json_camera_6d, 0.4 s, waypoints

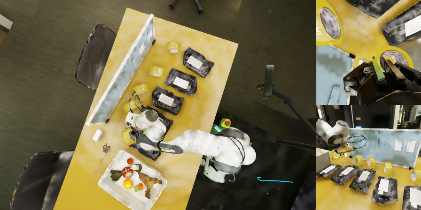R -194 166 1285, -48 32 82, 40 91 -12, 22. Camera 1432, 0 -7 -100
{"arm": {"position": [-0.194, 0.166, 1.285], "rotation": [0.780, -0.270, 0.564, 0.404, 0.906, -0.124], "gripper": 0.022}}

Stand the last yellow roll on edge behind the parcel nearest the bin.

{"arm": {"position": [-0.252, 0.145, 1.330], "rotation": [0.637, -0.299, 0.710, 0.489, 0.869, -0.073], "gripper": 0.001}}
